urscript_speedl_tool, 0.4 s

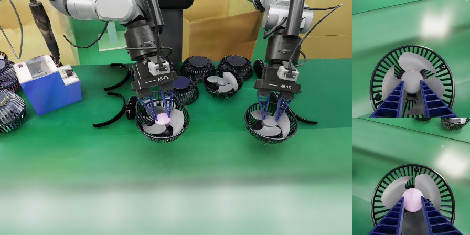R -37 485 466, 28 70 -66, -92 0 -39, 33. L 269 520 489, -16 70 -70, -98 0 22, 31. Camera 610, 0 72 69, 100 0 0

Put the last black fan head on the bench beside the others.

speedl(in_tool([-0.015, -0.143, -0.017, 0.32, 0.00, -0.29]), a=5) # right
rq_move(204) # right
speedl(in_tool([-0.050, 0.056, -0.066, 0.00, -0.01, 0.00]), a=5) # left
rq_move(204) # left
